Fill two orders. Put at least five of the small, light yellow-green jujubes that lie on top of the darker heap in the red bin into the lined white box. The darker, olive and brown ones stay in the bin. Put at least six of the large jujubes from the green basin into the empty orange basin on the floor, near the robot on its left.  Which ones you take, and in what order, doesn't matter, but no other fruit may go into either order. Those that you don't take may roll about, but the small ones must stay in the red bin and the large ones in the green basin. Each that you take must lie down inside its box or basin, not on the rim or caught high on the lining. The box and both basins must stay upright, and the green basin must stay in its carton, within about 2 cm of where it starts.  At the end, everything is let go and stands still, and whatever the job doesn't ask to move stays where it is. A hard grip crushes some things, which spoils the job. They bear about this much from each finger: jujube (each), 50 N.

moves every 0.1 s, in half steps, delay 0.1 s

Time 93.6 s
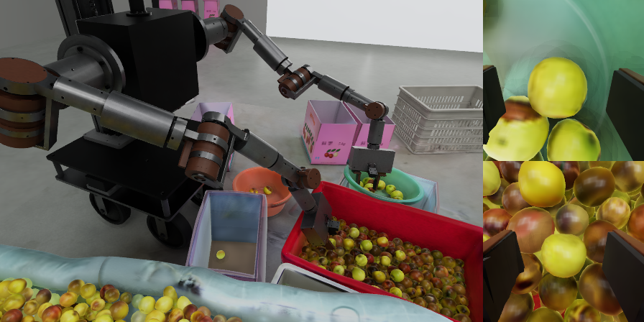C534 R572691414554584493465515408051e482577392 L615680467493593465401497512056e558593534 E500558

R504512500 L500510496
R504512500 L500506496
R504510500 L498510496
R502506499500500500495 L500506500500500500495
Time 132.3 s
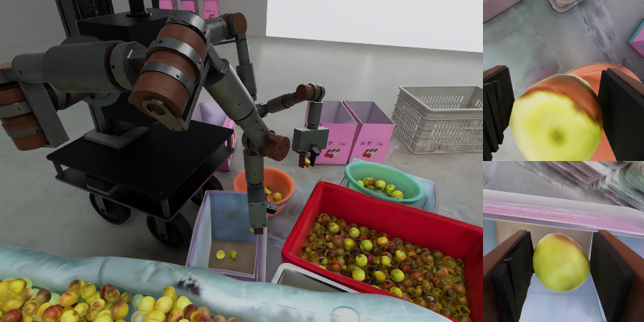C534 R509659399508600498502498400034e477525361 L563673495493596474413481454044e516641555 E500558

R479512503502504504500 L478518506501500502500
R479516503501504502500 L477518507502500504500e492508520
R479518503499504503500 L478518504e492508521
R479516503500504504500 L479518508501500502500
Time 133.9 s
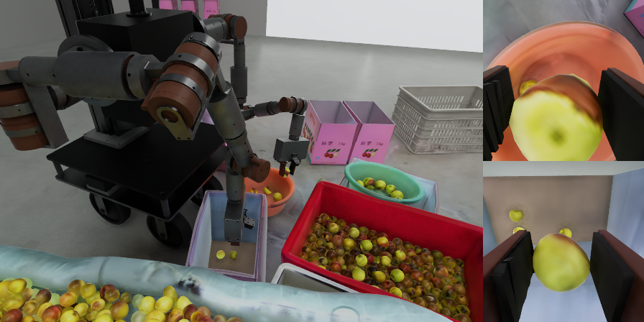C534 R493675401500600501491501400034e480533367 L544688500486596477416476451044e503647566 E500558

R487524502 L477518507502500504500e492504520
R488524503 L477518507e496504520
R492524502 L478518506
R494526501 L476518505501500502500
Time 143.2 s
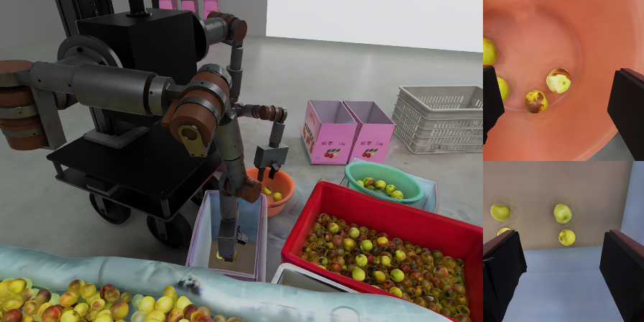C534 R488692402500600501491501400047e484547375 L523698505481596481422474444058e492650577 E500558

R506472499 L522484496
R506474499 L522484496501498497500
R508474498 L524486495500496496500
R510474498 L524488495500496496500
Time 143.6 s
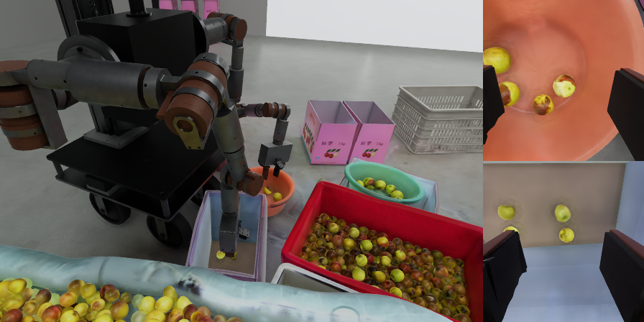C534 R489686402500600501491500400047e483541372 L529694503484597481422476442058e496649575 E500558

R510474498 L524488495503498496500
R510476498 L523486493503498496500
R513476498 L523486493500496496500
R511476499 L524488495
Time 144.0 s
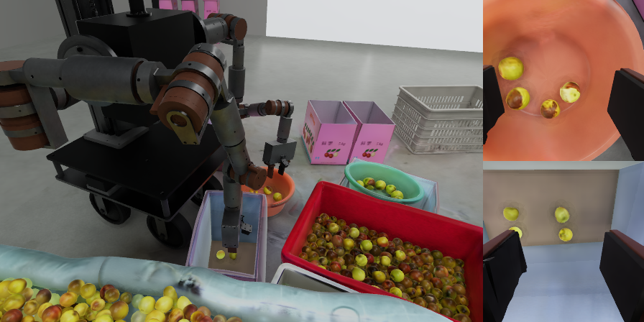C534 R491680402500600500491500400047e482537370 L534690502488598482423479440058e499649572 E500558

R513476498499498498500 L524488495501496497500
R516476497 L524486495503496496500
R516478497 L522486494503498496500
R516478497499500498500 L523486493500498496500
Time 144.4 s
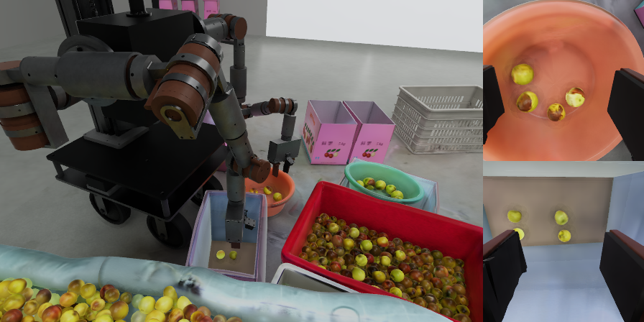C534 R494675401500600500492500400047e480533368 L539688501491598483424482438058e503648570 E500558

R516478497 L524488495500496496500
R517478499501498497500 L524488495
R519480498500496496500 L524488495501498497500
R520482495499496494500 L524486495502496495500
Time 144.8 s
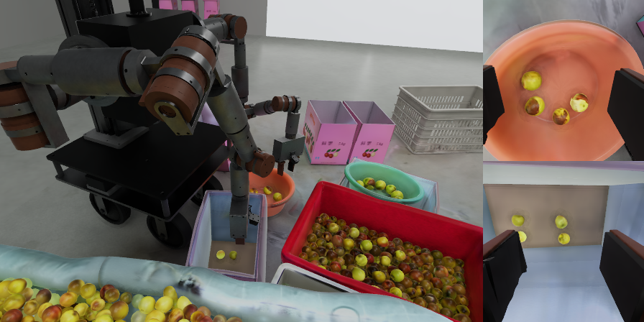C534 R497670401502600500493500400047e479530366 L544685500494598483425484436058e506647567 E500558

R522484496499496494500 L524486495
R522484496498496496500 L523486493501498497500
R520482495500496496500 L524486495500496496500
R521482497499496494500 L524488495
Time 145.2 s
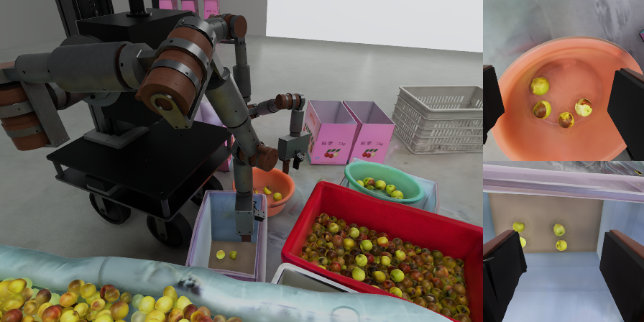C534 R502666400505600499497499400047e478527365 L549682499497599484426487434058e510645565 E500558

R524486495497496495500 L524488495501496497500
R524488495500494496500 L524486495502496495500
R524488495500494496500 L524486495
R524486495499496494500 L524488495501498497500
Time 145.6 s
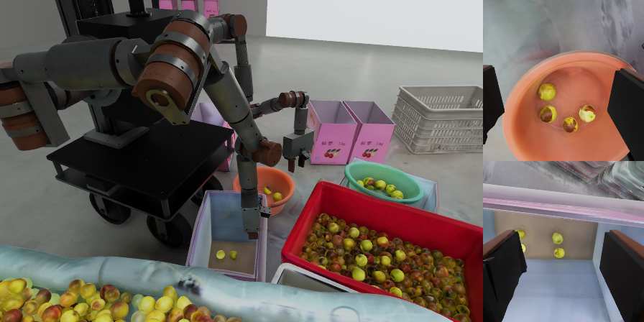C534 R506663399509600499501499400047e477525365 L554679498500599484427489432058e513644563 E500558

R525486497499496494500 L524488495503496496500e509494482
R524488495497496495500 L522488496503496496500e509494482
R524490495500496496505 L523486493500496496500
R524492495500496496505 L523486493
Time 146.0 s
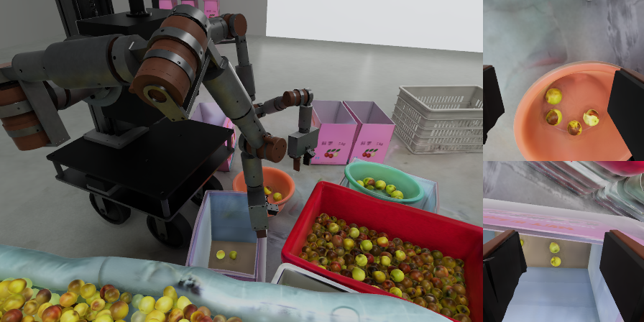C534 R512660398514599499504498400049e477523364 L559676497503599486428492431058e516643560 E500558

R526492494499496494500 L524488495501498497500
R527492496499494494500 L524486495502496495500
R524492495498496496500 L524486495
R524492495498496496500 L522488496501498497500
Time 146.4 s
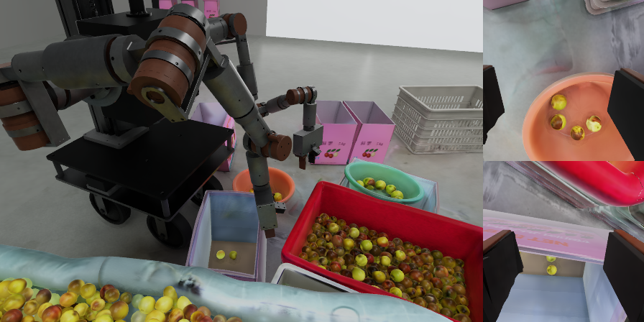C534 R517658397518598499508497400052e476523363 L565673496506599487430495429058e519641558 E500558

R527494496499496494500 L522488496501496497500
R526494494499496494500 L524486495501496497500
R524494495500496496500 L524486495502496495500
R527494496500496496500 L524486495
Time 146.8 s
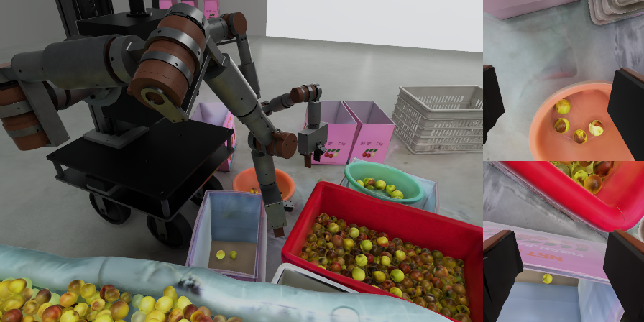C534 R522657396521598498510496401052e476523363 L569670495508599487431496428058e522639556 E500558

R526494494499496494500 L524488495501498497500
R524496495499496494500 L524486495501496497500
R527496496498494496500 L522486496501496497500
R529496495498494496500 L524488495500498496500
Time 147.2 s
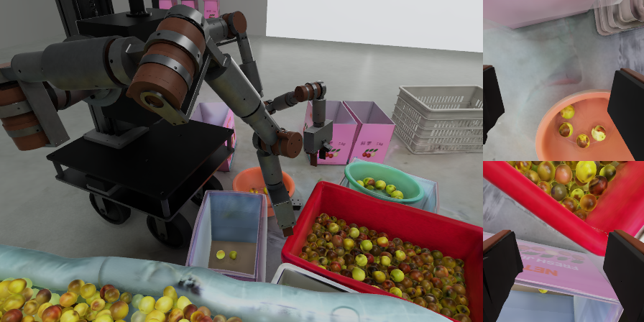C534 R529655395526597499514495401052e476523362 L575667494511599489433499426058e526636554 E500558

R526496494499496494500 L524488495502498495500
R526496494499496494500 L524488495
R527496496500496496500 L523486493501496497500
R524498495500496496500 L524486495500496496500
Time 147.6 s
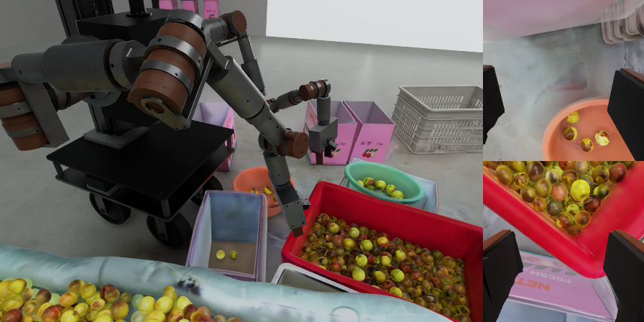C534 R535654394530596499517494402052e476525361 L580665494514599491434502425058e530634552 E500558

R526500494500496496500 L524488495500498496500
R526500494498496496500 L524490495503496496500
R526500494497496495500e504506503 L524490495
R526500494499496494500 L524488495501498497500
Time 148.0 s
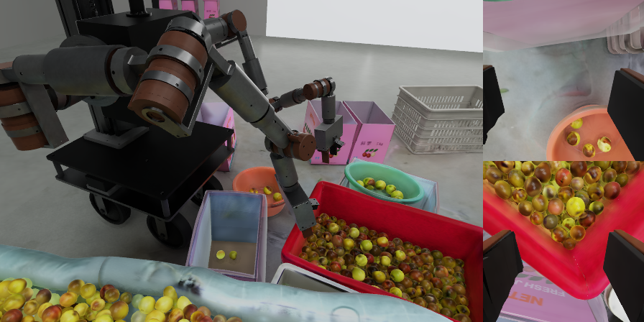C534 R541653393533594500520493402052e477527359 L585662493517598492436505423058e533631550 E500558

R526500494500496496500 L526488494500496496500
R526502494500496496500 L524490495500496496500
R526504494499496494505 L524492495503496496500
R524508495497496495505 L526492494
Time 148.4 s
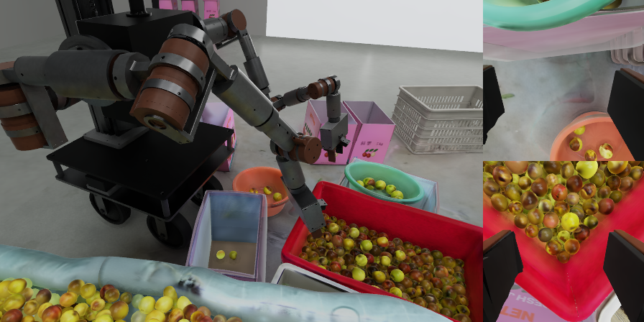C534 R546653392536593500523491403052e477529359 L590660492520598493438507422058e535629549 E500558

R526508494498496496500 L526490494500498496500
R527508496500494496500 L526492494
R526508494500496496500 L526494494501496497500
R523508493500496496500 L526492494503496496500
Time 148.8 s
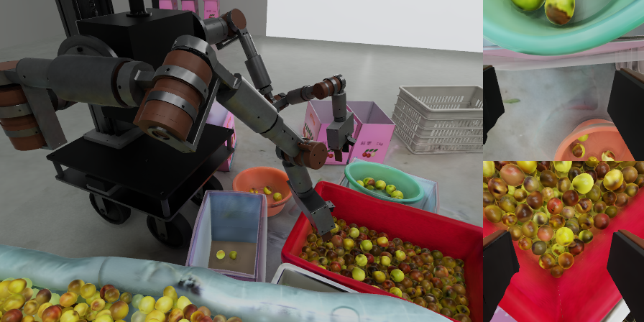C534 R553655390540591501527489404057e479533358 L596658490523597494440509420058e539626547 E500558

R522512494499496494500 L526494494503498496500
R520516495497496495500 L525498492500496496500
R520518495498494496500 L525500492
R520518495500494496500 L526500494503498496500
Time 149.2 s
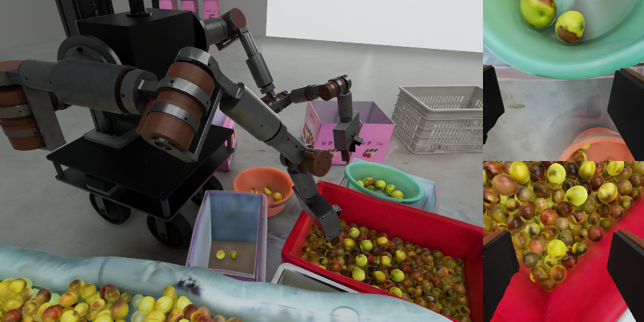C534 R558657389544590502529487405057e479536358 L602657489525597496442512419058e541623545 E500558

R521518497500496496500 L526498494503496496500
R520518495500496496500 L526498494501496497500
R516520497500496496500 L523506493501498497500
R514524496498496496500 L522512494500498496500
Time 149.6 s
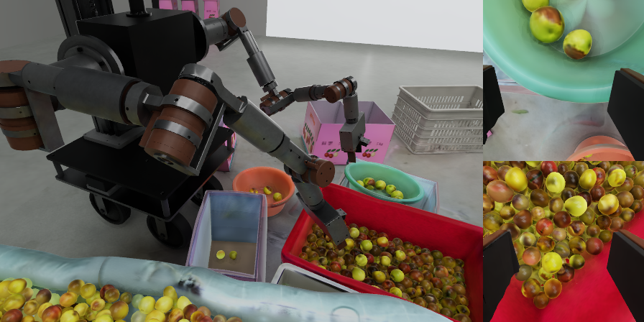C534 R562661388547588503532486406057e480542357 L607657487528596498444514418058e543620544 E500558

R514524496497496495500 L522514494502496495500
R514524496499496494500 L523514492
R514526496500496496500 L523512492501498497500
R514524493500496496500 L522512494501496497500
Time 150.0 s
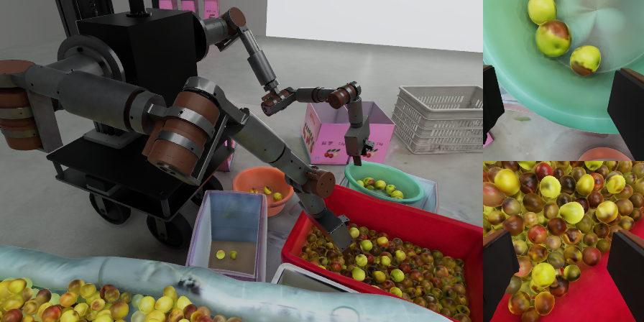C534 R566665387551586504534484408057e481547357 L613660486531595499447517417058e545618543 E500558

R514524496498496496505 L519516493501496497500
R513524498498496496505 L519516493501498497500
R513522498500496496500 L515516495503498496500
R512520497500496496500 L515514495
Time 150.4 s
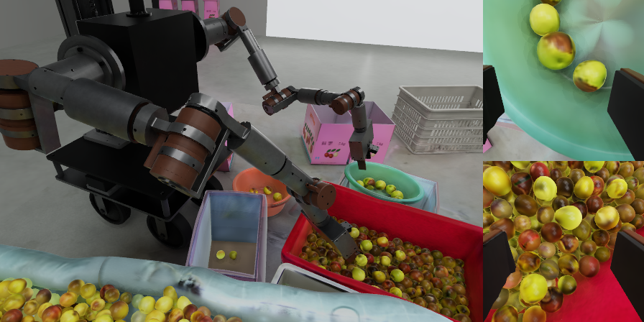C534 R569670386554584505537482409061e481553357 L617663485533594501449518416058e546616541 E500558

R510518498 L514514496501498497500
R508518498499498498500 L512512497
R508516498 L509510496501498497500
R505514497499498498500 L509508496
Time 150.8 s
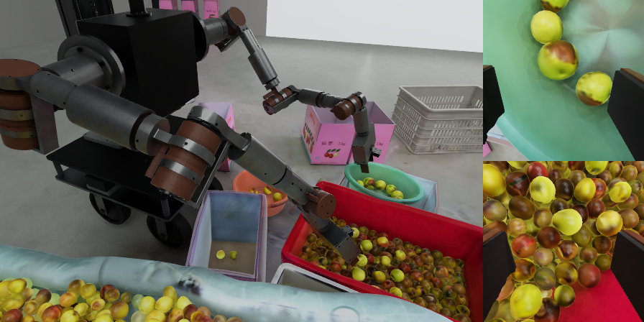C534 R572673385556583506538481410061e481558356 L620666484535594502450520416058e546615540 E500558

R504510498 L507508497
R504510500 L504508500
R505510502 L504510500
R504510500 L504510500
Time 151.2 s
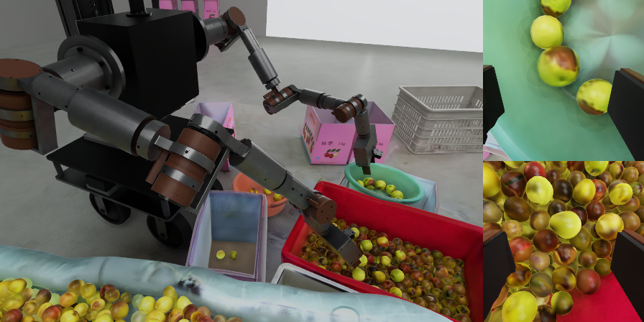C534 R573675385557582506539480410061e481561356 L621668483536593502451521415058e546615539 E500558

R504508500 L503508501
R503508501 L503508501
R503508501 L503506501
R503506501 L502506499
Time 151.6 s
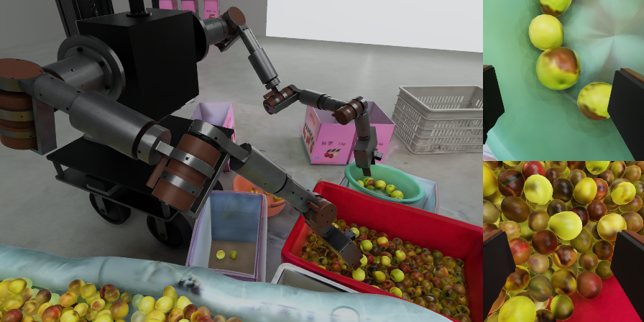C534 R574677385557582506539480410061e481564356 L622669483536593502451521415058e546615539 E500558

R503506501 L502506499
R504506500 L503506501
R503506501 L503506501
R503506501 L503506501
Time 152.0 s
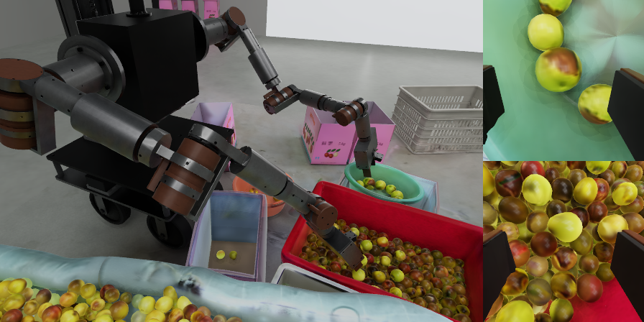C534 R575678385557582506539480410061e481565357 L623671483536593502451521415058e547614539 E500558

R503506501 L502506499
R503506501 L502504499
R503506501 L503504501
R503506501 L503506501
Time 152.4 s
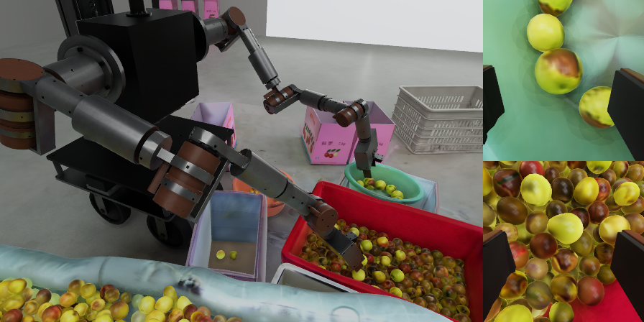C534 R575679385557582506539480410061e481567357 L623672483536593502451521415058e547614539 E500558

R503506501 L502506499
R503504501 L502506499
R501504502
hold
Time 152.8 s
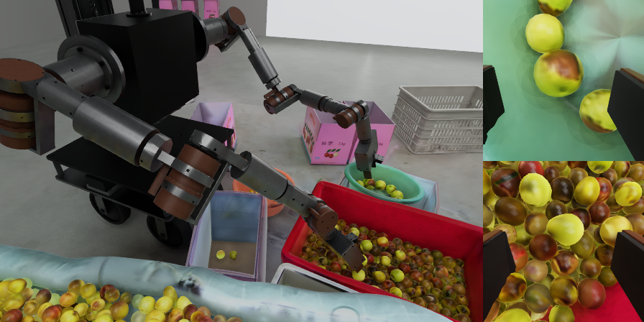C534 R576680385556582506539480410061e481569357 L624673483536593502451521415058e547614539 E500558

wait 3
R506510499 L503510501500498500505
R514520498 L508522503500498500505
R515524499 L510524502
R513526500502500499495 L509524500
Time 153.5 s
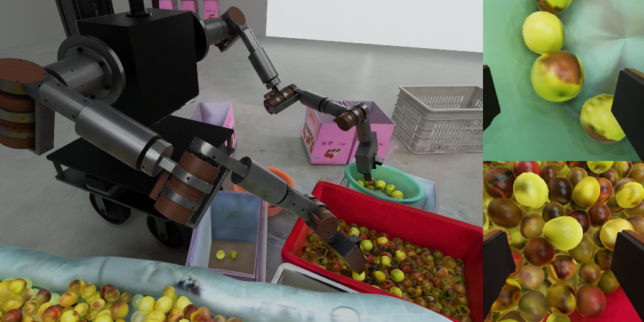C534 R578682385557582506539480410061e481573358 L625676483536593503452521415062e547614539 E500558

R512526503502500499495 L507524501
R512526503 L508524503
R514524502 L508522503
R513524500 L507522501
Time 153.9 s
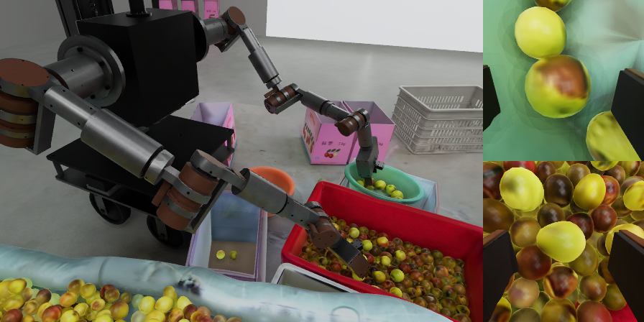C534 R582687385557582506539480410058e480582361 L627681484536593503452521415062e547613538 E500558

R509518505 L506516499
R504512505 L503510501
R506510504 L503510501
R505510502 L504510500
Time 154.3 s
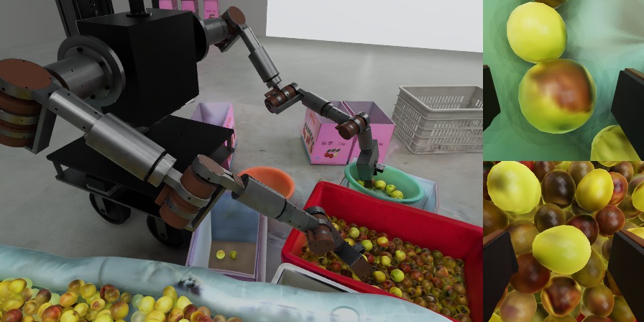C534 R583690385557582507539480410058e479587365 L628683484536593503452521415062e548612537 E500558

R504510503e501506521 L503510501
R505510502e501506526 L503510501
R505510502 L503510501
R505510502 L504508500
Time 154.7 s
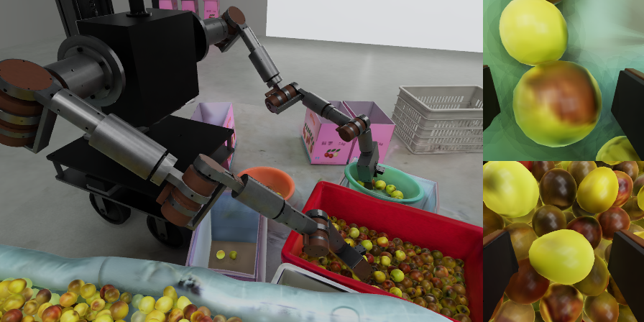C534 R585692385557582507539480410058e479590370 L629686484536593503452521415062e548611536 E500558

R503506501500500500495 L502504499500500500495
R499504503500500500495 L500500500500500500495
R500502500500500500491 L500500500500500500491
R500500500500500500491 L500502500500500500491
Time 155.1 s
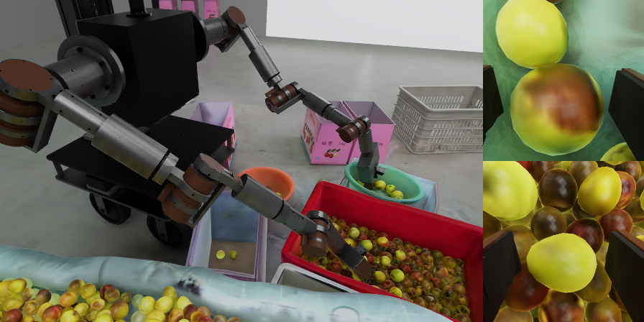C534 R585693385557582507539480410052e478591373 L629687484536593503452521415057e548610536 E500558

R500500500500500500491 L500502500500500500491
R499500498500500500491 L500500500500500500491
R499500503500500500491 L500500500500500500491
R500500500500500500495 L500502500500500500495
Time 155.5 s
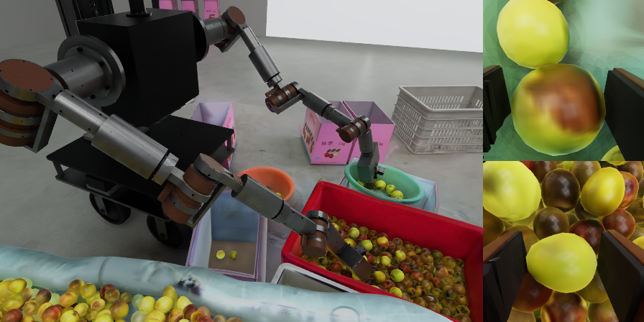C534 R585693386557582507539480410043e479591373 L629687484536593503452521415051e548610536 E500558

R500502500500500500495 L500500500500500500495
R500490500500500500495 L501488502500500500495
R500476500500500500505 L503478501500500500505
R501470497 L503474501
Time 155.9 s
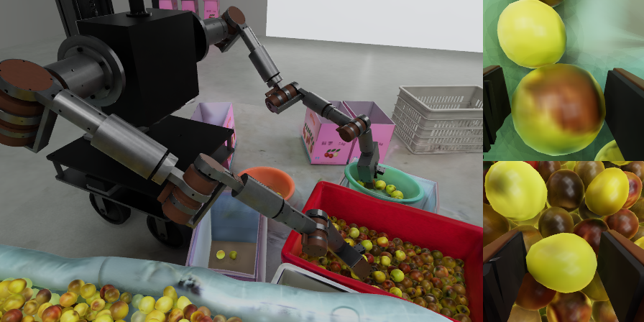C534 R585692387556582507540481410043e479590372 L629685484535593502452521415051e548610536 E500558

R501470497 L504472503
R503470496 L506474504
R503472496 L504474503
R503472496 L504474503
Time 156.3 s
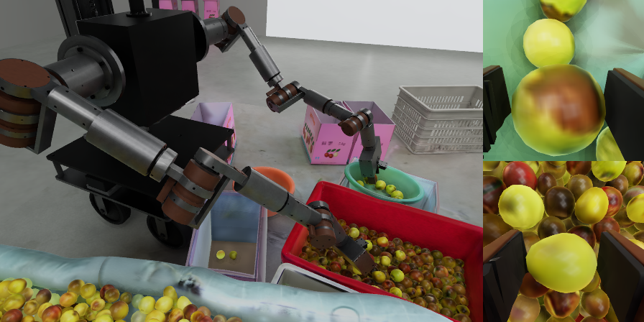C534 R585686386556582507539481410043e480583367 L629679484535593503452521415051e549610537 E500558

R502472499 L505474502
R501472497e506462495 L505472502
R501472497e507462497 L505474502
R502484495 L503486501
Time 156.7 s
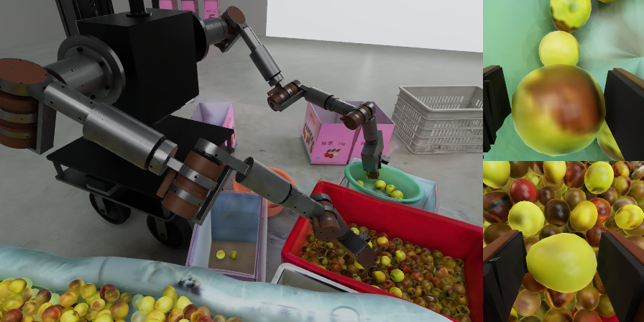C534 R585680387556582507540481410043e482576365 L630674485535593503452521415051e550609538 E500558

R502494499
hold
hold
hold
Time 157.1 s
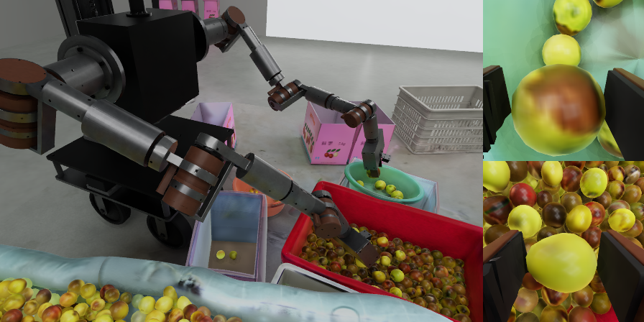C534 R585679386557582507540480410043e482573365 L630672485536593502452521415051e550609538 E500558

hold
R493494503501502502500 L495492503
R485486510502504504500 L488482503499502503500
R485480510500504504500 L486478502
R485478510 L486480504
R485478510499502503500 L486482504498502501500
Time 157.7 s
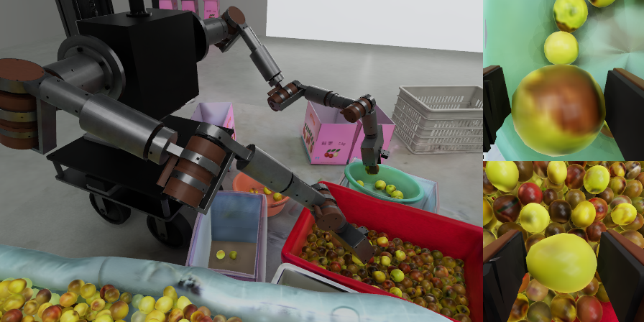C534 R582676388555584506537482409043e483568365 L628668485535594502451520415051e550610539 E500558

R483482510500504504500 L486482504
R485480511502504504500 L486482504499500503500
R485480510500502504500 L484482503
R483482510500502504500 L484482503498502501500
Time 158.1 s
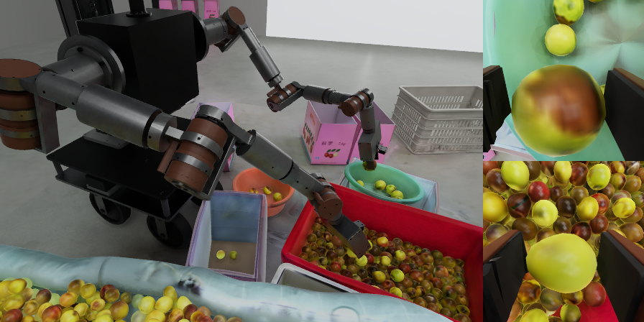C534 R578672390552585505535483408043e483560366 L625664486533594501450518416051e549612541 E500558

R485480511502504504500 L483484501
R483480510500504504500 L482484504499502503500
R485480510500504504500 L482484504
R485482511 L482486504
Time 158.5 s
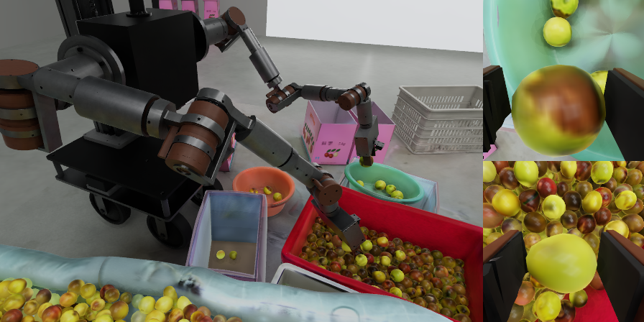C534 R574668392549587504533485407043e484553367 L621660487532595499448517416051e549614542 E500558

R484482512499502503500 L480488505499500503500
R481482511500504504500 L480488505
R483480510502504504500 L479488503498502501500
R483482510500504504500 L479488503496502502500
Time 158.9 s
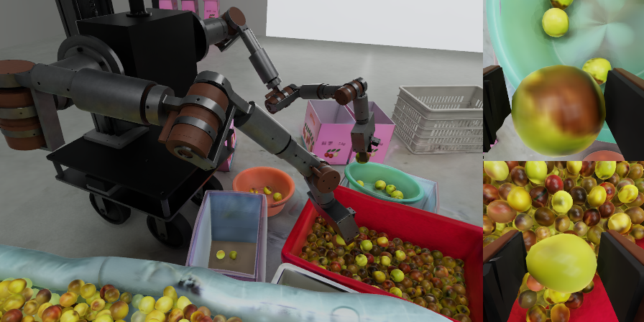C534 R570664395547588503531487406043e483547369 L617657488531595499448516416051e548616543 E500558

R485482510500504504500 L480488505
R483484510502502504500 L478492504499502503500
R481486511502502504500 L475496503
R479486512500504504500 L476496505
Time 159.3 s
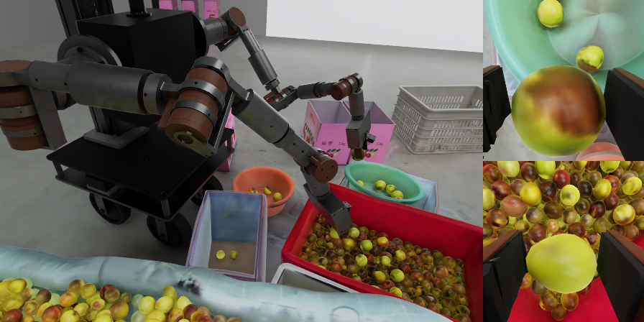C534 R566661397544590503529489405043e483542371 L612654489529596497446514417051e546618544 E500558

R478484510500504504500 L476494505499500503500
R481484511500504504500 L476496505
R483484510 L478496504499502503500
R479488512501502502500 L475500503
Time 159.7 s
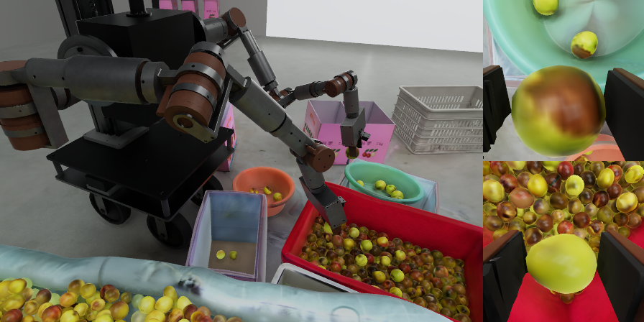C534 R562658399540591501526490404043e482537373 L607653490528596497446513417051e544620545 E500558

R476490509501504506500 L475502503
R477490508500504504500 L473504504499502503500
R478490510502504504500 L473502504
R477490511500504504500 L476502505498500501500
